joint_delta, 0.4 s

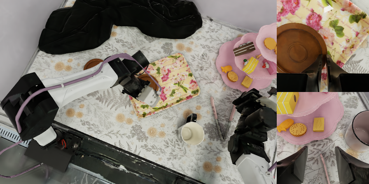R joints -1 86 36 27 15 5, 413 -345 120, 90 -26 -36, -28 -96 1, 49. L joints -32 111 72 -39 34 67, 288 52 34, -13 -55 -83, -97 23 0, 6. Camera 153 2 765, 19 8 -98, 36 -93 0

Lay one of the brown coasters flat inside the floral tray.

R500500500500500500501 L498508501510496491494
